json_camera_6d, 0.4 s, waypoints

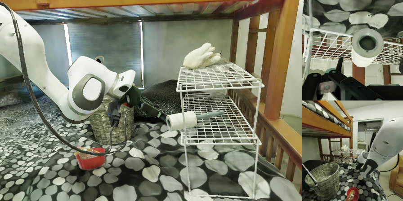R 38 49 773, 80 47 38, -27 -28 92, 89. Camera 506, -2 -95 -30
{"arm": {"position": [0.038, 0.049, 0.773], "rotation": [-0.537, 0.838, 0.096, -0.270, -0.278, 0.922], "gripper": 0.089}}

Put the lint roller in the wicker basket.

{"arm": {"position": [0.099, 0.081, 0.801], "rotation": [-0.537, 0.838, 0.099, -0.271, -0.283, 0.920], "gripper": 0.088}}
